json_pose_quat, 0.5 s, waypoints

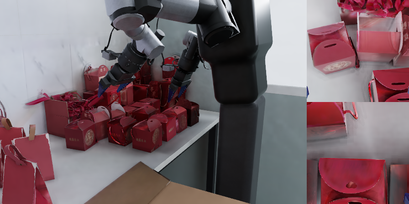R 279 -101 155, 45 -1 -89, 0 -100 1, 102. L 397 226 232, 70 -6 -71, -9 -100 0, 102. Camera -323 1074 483, 50 -83 -25, -85 -52 0
{"right": {"position": [0.279, -0.101, 0.155], "rotation": [0.003, 0.973, -0.001, 0.232], "gripper": 0.102}, "left": {"position": [0.397, 0.226, 0.232], "rotation": [0.019, 0.924, -0.040, 0.379], "gripper": 0.102}}

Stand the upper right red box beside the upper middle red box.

{"done": true}
